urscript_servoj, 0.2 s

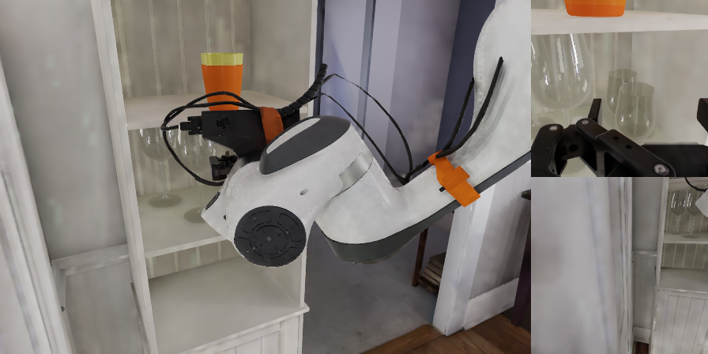R joints 25 -15 15 -138 -92 105 -55, 531 143 426, 80 -59 -7, -59 -81 1, 89. Camera 23 559 631, 70 -62 -35, -66 -75 0
servoj([0.4427, -0.2561, 0.2657, -2.4140, -1.6034, 1.8296, -0.9622])
rq_move(0)

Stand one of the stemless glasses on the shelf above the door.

servoj([0.4263, -0.2463, 0.2684, -2.4840, -1.6857, 1.7939, -0.8524])
